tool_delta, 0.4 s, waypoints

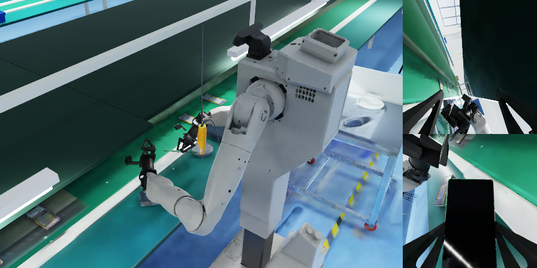R -108 1225 1638, -58 53 -62, -32 56 77, 80. L -269 1119 1530, -16 -30 94, 24 -94 -26, 89. Camera 1316, 0 56 83, 100 0 0

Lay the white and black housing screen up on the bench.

R480510502503477453458 L497498499500500500501
